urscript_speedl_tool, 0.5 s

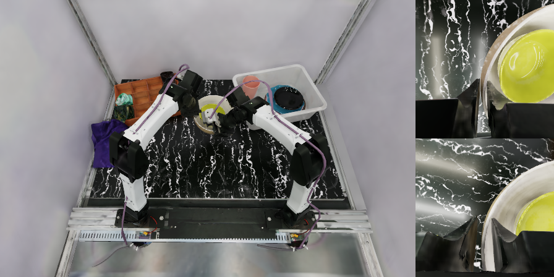R 22 796 492, -74 67 -6, -22 -16 96, 18. L -63 773 575, 10 85 51, 98 -17 8, 6. Camera 975, -1 86 51, 100 1 0

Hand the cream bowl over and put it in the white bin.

speedl(in_tool([0.000, 0.002, 0.000, 0.00, 0.00, 0.00]), a=5) # right
rq_move(255) # right
speedl(in_tool([0.003, 0.001, -0.001, 0.00, 0.01, -0.01]), a=5) # left
rq_move(255) # left
